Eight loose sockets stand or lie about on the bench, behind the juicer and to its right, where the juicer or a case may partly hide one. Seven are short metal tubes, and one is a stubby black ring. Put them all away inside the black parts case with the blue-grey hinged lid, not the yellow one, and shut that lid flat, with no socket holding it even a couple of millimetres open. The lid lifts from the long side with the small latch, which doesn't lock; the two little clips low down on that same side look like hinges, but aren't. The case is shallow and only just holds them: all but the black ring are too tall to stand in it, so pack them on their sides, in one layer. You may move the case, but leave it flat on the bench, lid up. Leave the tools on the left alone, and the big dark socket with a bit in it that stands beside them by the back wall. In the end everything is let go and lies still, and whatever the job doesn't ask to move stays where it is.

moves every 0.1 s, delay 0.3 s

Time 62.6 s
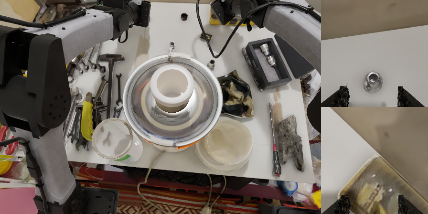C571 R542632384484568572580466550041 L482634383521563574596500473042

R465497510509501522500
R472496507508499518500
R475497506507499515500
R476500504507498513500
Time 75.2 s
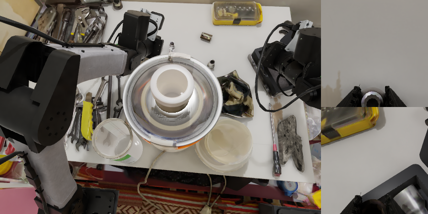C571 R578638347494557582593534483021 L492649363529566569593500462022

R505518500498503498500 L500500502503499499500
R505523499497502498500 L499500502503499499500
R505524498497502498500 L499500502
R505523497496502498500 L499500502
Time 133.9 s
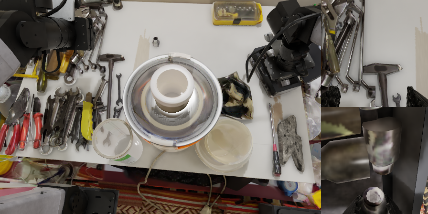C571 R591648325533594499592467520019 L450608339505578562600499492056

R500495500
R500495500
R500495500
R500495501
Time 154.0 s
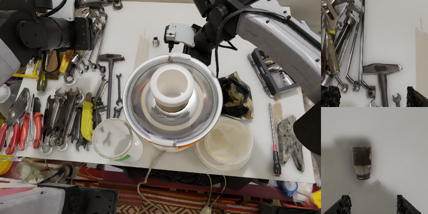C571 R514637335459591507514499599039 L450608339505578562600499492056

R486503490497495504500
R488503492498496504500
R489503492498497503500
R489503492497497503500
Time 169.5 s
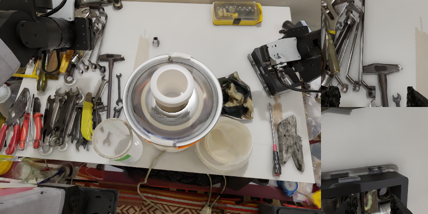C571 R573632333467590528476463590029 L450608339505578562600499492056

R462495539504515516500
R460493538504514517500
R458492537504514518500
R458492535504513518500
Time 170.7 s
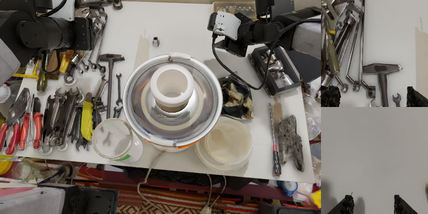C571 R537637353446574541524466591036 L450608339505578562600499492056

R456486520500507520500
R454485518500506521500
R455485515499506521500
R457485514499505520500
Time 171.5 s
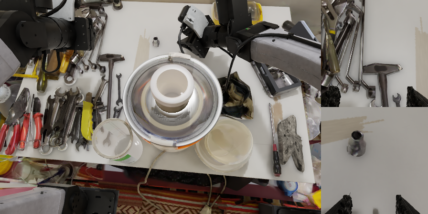C571 R511639356431559543544487589037 L450608339505578562600499492056

R479487510502501511500
R480488509503501510500
R482488509503501509500
R484487510503501509500
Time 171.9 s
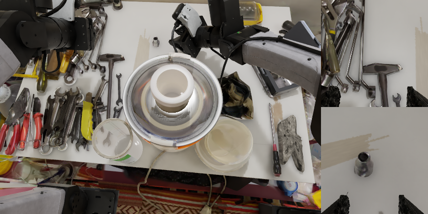C571 R505638357428554543548495588042 L450608339505578562600499492056

R485487510504501508500
R485487510504500508500
R487487510504500507500
R490487510505500506500
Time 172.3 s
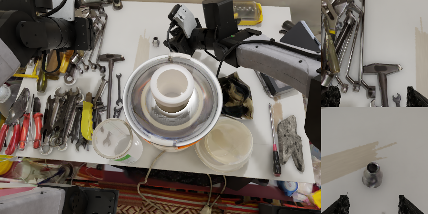C571 R502638356425551542549500587042 L450608339505578562600499492056

R492488510505500505500
R493488510506500504500
R494489509506500504500
R494489509506500504500
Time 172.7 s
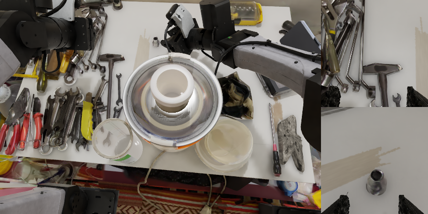C571 R500638356424550542549502587042 L450608339505578562600499492056

R495490508505500503500
R496493506503499502500
R498495503
hold
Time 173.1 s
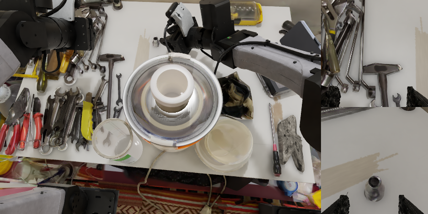C571 R499636358423547543550501587042 L450608339505578562600499492056

R501502499
R502503499
R502503499
R502503499
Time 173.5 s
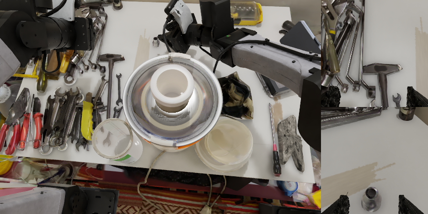C571 R498634359422544544549500587042 L450608339505578562600499492056

R501503499
R502503500
R502503500
R501503499
R501503499
R495513503
R490521505
R487524507
R485519506
R485507507503501501500
R486499509504501502500
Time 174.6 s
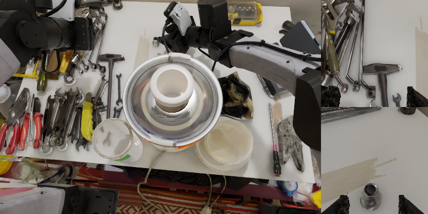C571 R497640360422546543549501587042 L450608339505578562600499492056

R489496510504502502500
R491497510504503501500
R493499509503503501500
R493500509503503501500
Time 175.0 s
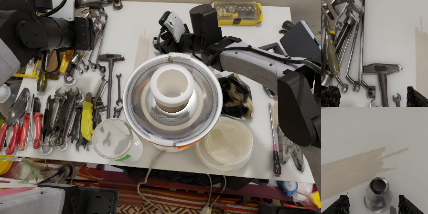C571 R493646360422547541547502588042 L450608339505578562600499492056

R493500509502503501500
R493500509502503501500
R495497508502503501500
R496495507502503500500
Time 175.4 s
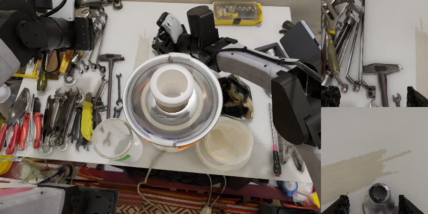C571 R492648361421546541546501589042 L450608339505578562600499492056

R497494506502503500500
R497493506502503500500
R498495505502503500500
R498496505502503500500
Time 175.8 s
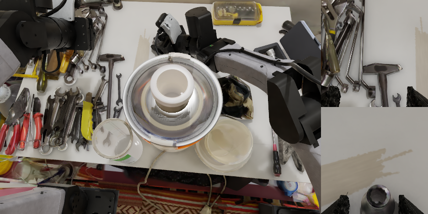C571 R491649361421546541546501589042 L450608339505578562600499492056

R498496504501503500500
R499497504
R500498504
R501500503
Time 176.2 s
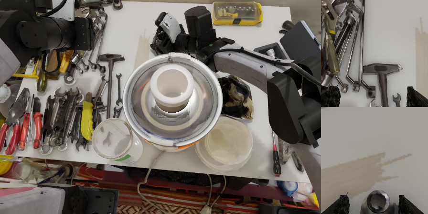C571 R490649362421545541547501588042 L450608339505578562600499492056

hold
hold
hold
hold
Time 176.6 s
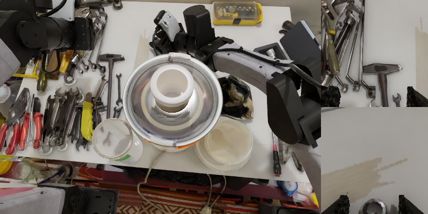C571 R490648363422545543549500587042 L450608339505578562600499492056

hold
R501502500
R501504500
R501503500500500500494
R500502500500500500494
R500500500501500500488
R500500500501500501488
R500500500501500500488
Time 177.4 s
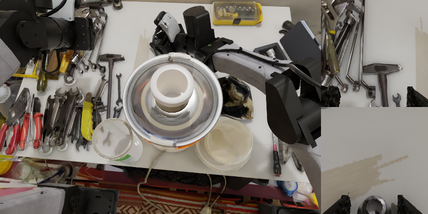C571 R490649363422545543549500587038 L450608339505578562600499492056

R501501500500500500488
R501502499500500500488
R501502499500500500488
R501502499500500500494
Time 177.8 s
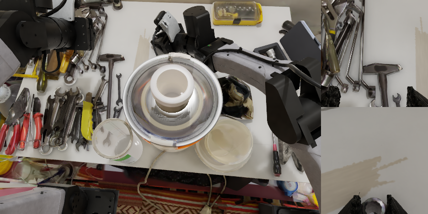C571 R490648363422545544549500587023 L450608339505578562600499492056

R501502499500500500494
R500478500500500500494
R500455500500500500504
R508437500501501497500
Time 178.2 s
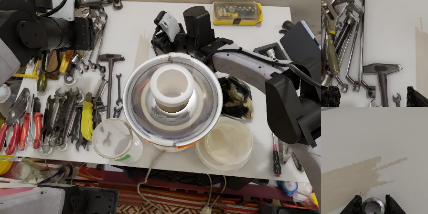C571 R490648363422545544549500587022 L450608339505578562600499492056

R516419501502502494500
R514421502504501495500
R508428503507500498500
R520443504509500493500
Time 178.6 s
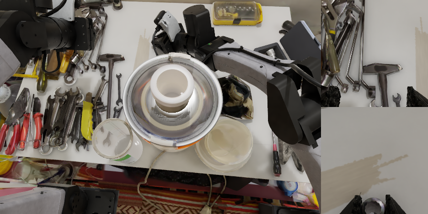C571 R491648362424548543549501587022 L450608339505578562600499492056

R535459503509502486500
R537464503508502485500
R545463502509502483500
R548464499510501481500
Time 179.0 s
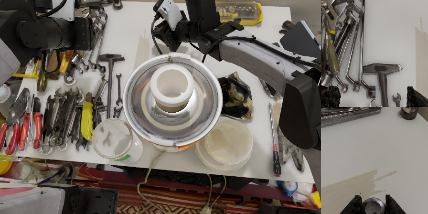C571 R492636362426551544550496587022 L450608339505578562600499492056

R542469496508501482500
R544471493507500481500
R546473491507499479500
R542475489505499481500
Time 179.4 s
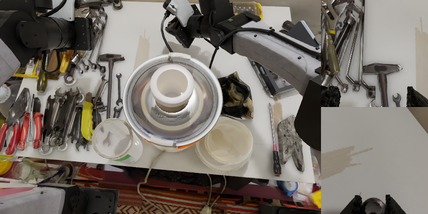C571 R504634364436559550550483585022 L450608339505578562600499492056

R546474489505498480500
R549474487504497479500
R544475486503497481500
R546476483502497480500
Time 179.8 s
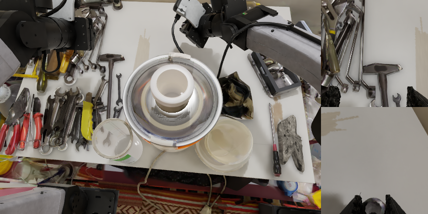C571 R515633363448567552546471584022 L450608339505578562600499492056

R547477480502496479500
R543478479501496481500
R545478477500495480500
R548478476499495479500
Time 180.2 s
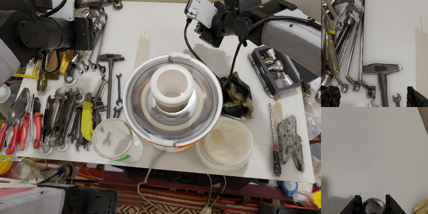C571 R527633361459575553539462584022 L450608339505578562600499492056

R544479476499495481500
R546480473497494480500
R547482470496493479500
R542483471496494481500
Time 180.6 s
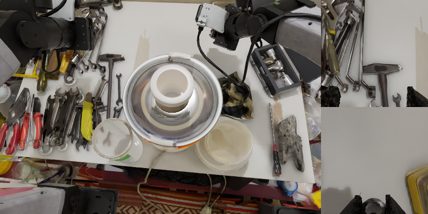C571 R538633357472581551529456585022 L450608339505578562600499492056

R544484468494493480500
R546485466493492480500
R541485468493493482500
R544486465492493481500
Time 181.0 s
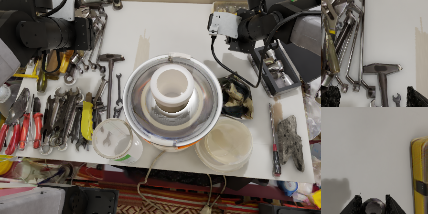C571 R549633352484587547517455588022 L450608339505578562600499492056

R544487462491492480500
R539487464491492483500
R541487461489491482500
R543488460487491481500
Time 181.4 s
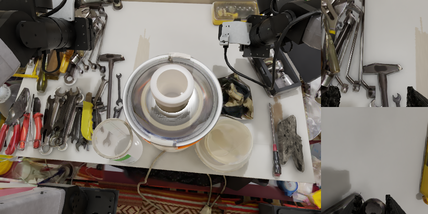C571 R559634346495591542505458591022 L450608339505578562600499492056

R538488462488492483500
R538489460487492484500
R536488460487491485500
R535488460487492485500
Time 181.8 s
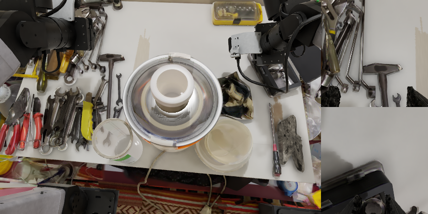C571 R569635339506593535492466594022 L450608339505578562600499492056

R528486466489493488500
R525485467489494489500
R523485469489494491500
R523486468489495491500
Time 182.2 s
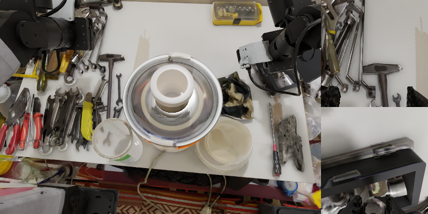C571 R576637334515595528483475595022 L450608339505578562600499492056

R522486469490496492500
R521485469490496492500
R519484470491496493500
R519484471491496493500
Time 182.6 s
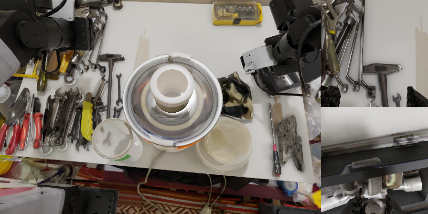C571 R580638331520595524478481596022 L450608339505578562600499492056

R519484471491496493500
R518484473491497493500
R515484475492498494500
R514483476493498495500
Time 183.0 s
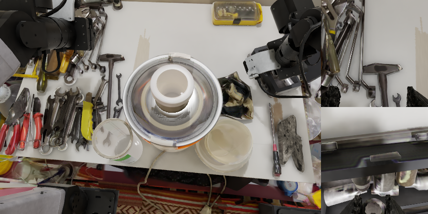C571 R582638328523595521474485595022 L450608339505578562600499492056

R512483477494499496500
R512483478494499496500
R512483477494499496500
R511485479494499497500
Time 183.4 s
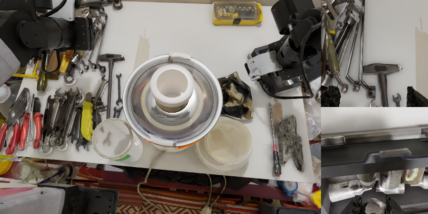C571 R583638328524595520473487595022 L450608339505578562600499492056

R508492482494499497500
R505499485493499498500
R503504488494500498500
R501504492496500499500
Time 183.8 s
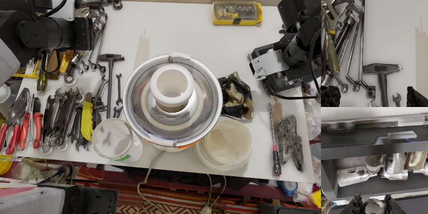C571 R585634325526595520472488595022 L450608339505578562600499492056

R500503497
R499503499
R499502501
R499502501
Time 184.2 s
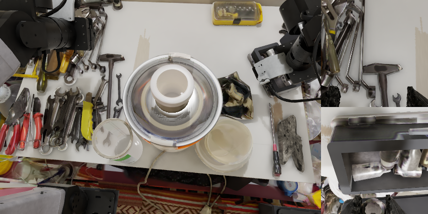C571 R587633322528595515471493596022 L450608339505578562600499492056

R499502502
R499502501
R499502501
R499502501
R499502501
R500501501
R500502501
R500510503497500503500
R500518504495499506500
R500520505494499507500
R498520505496499507500
R494516506499498506500
R491514506501498506500
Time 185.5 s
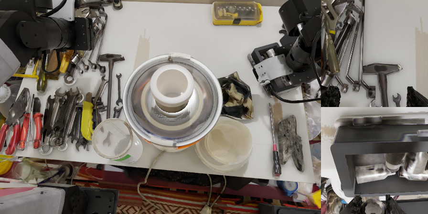C571 R588636321528595512472496596022 L450608339505578562600499492056

R492513505501498505500
R492513504500498505500
R492513504500499505500
R492514504500499504500
